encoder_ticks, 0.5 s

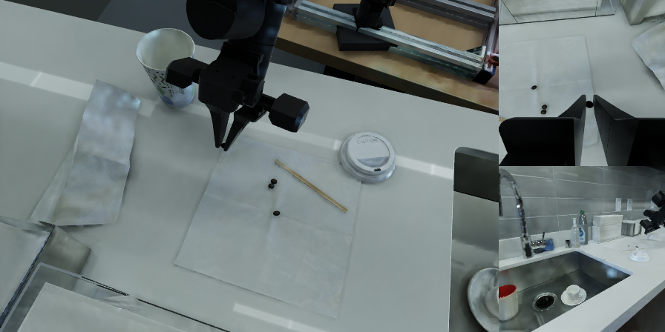R joints -39 129 130 -55 -7 -10, 457 -340 83, 53 -27 -80, -45 -89 0, 7. Camera 720 -320 516, -46 3 -89, 3 100 2
1608,3516,3526,1422,1971,1937,7

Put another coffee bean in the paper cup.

1451,3425,3540,1347,2059,2067,5
